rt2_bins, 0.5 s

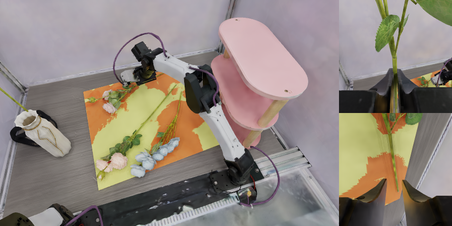R 563 -81 72, 48 23 -85, 83 20 52, 26. L 334 354 533, 95 -28 14, -29 -95 6, 3. Camera -124 -3 736, 55 -15 -82, -28 -96 0

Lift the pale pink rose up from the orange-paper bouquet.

0 135 121 119 120 128 134 179 127 136 127 128 129 133 255
